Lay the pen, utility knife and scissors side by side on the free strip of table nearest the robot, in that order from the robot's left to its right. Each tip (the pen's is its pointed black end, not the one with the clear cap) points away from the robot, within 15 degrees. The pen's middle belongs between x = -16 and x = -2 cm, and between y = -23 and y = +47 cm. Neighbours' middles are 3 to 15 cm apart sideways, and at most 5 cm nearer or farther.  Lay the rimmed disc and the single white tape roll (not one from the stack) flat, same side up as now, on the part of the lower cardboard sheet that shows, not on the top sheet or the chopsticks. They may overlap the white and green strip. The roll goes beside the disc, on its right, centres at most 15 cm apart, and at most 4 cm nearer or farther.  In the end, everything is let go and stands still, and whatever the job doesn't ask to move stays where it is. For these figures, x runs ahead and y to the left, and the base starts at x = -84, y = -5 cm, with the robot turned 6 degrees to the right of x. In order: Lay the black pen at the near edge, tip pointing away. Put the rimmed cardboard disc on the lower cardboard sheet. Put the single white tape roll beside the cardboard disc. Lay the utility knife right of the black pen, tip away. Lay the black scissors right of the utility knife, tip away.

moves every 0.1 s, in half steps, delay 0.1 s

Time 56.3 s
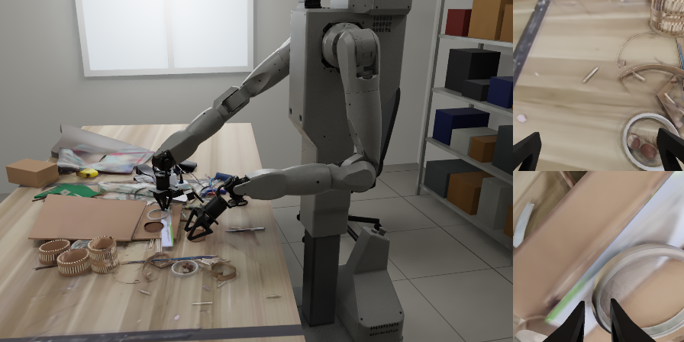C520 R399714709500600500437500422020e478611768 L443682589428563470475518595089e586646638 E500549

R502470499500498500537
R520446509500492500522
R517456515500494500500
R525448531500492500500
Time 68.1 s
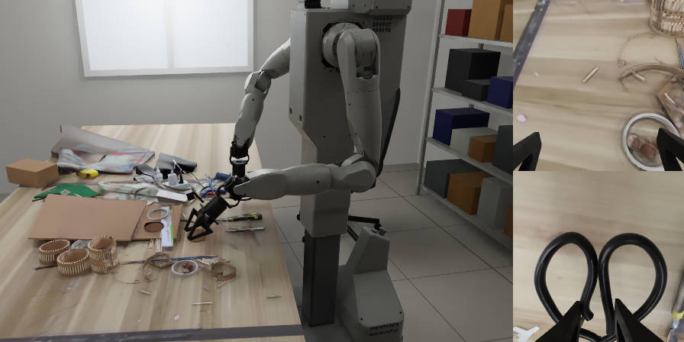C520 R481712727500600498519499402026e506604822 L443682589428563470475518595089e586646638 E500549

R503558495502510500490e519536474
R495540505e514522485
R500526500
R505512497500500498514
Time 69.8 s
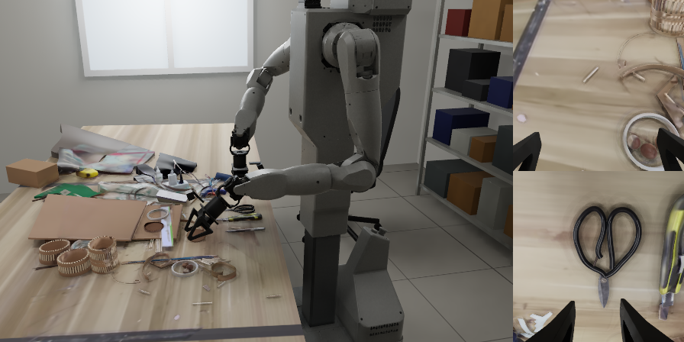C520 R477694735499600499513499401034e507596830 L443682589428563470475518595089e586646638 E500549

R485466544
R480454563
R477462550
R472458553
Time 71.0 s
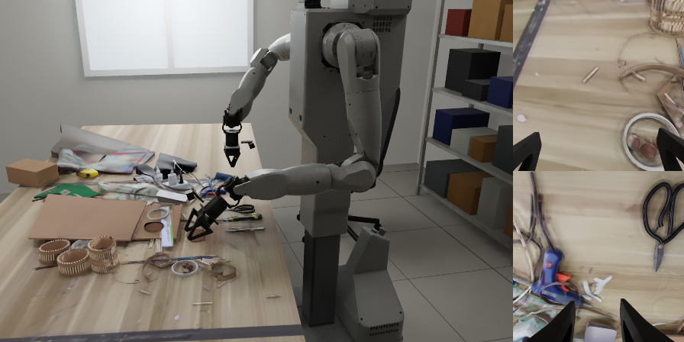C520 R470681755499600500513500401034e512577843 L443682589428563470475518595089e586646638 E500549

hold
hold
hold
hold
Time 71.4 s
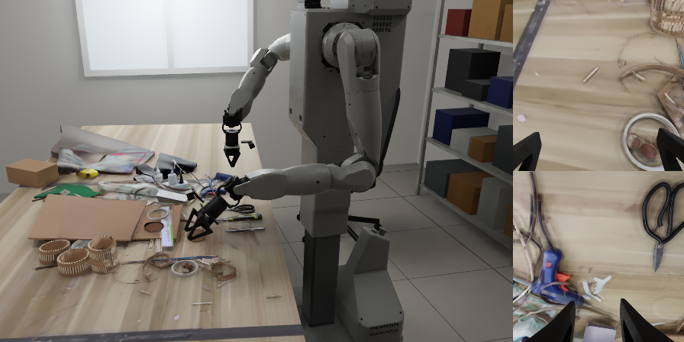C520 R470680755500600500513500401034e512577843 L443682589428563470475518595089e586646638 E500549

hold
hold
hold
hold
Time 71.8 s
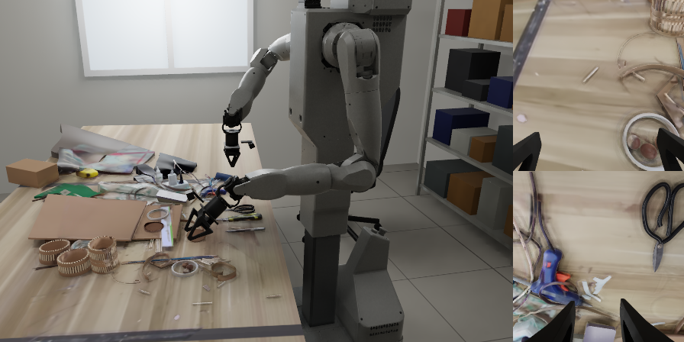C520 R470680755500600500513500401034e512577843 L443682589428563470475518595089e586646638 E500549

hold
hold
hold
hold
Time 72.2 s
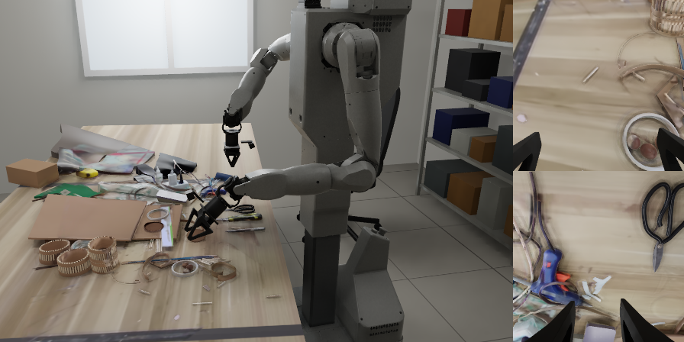C520 R470680755500600500513500401034e512577843 L443682589428563470475518595089e586646638 E500549

done
